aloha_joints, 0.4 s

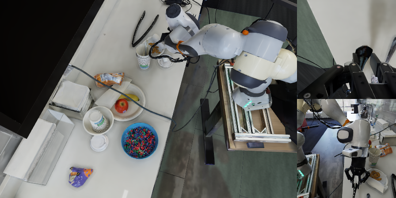R joints 56 45 -85 -138 27 140 67, 381 -326 67, -22 -41 -88, 90 -44 -2, 26. Camera 530 584 1027, 3 -44 -90, -100 -4 -1
[0.973, 0.786, -1.478, -2.411, 0.468, 2.452, 1.177, 0.29]

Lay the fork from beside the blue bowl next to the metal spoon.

[0.838, 0.775, -1.313, -2.399, 0.517, 2.554, 1.194, 0.00]
